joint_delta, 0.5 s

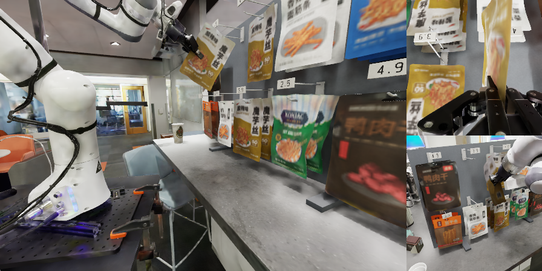R joints 38 -43 0 -142 -33 141 46, 418 255 502, 74 14 -66, -17 98 1, 7. Camera 316 -531 291, 13 97 -19, 99 -14 -3

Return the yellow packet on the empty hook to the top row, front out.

R316515682513377408797499
